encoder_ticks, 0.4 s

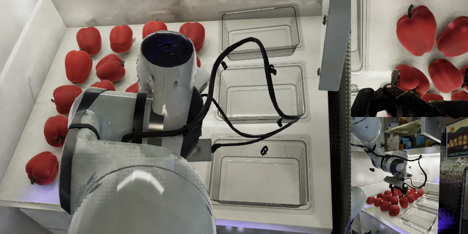R joints 26 -33 -38 -158 -6 140 -8, 401 -19 152, 18 25 -95, -7 97 24, 87. Camera -34 -200 848, 57 18 -80, 1 -98 -21
2343,1676,1618,250,1977,3636,1959,87

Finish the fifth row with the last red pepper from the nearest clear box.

2324,1671,1643,250,1952,3616,1995,87
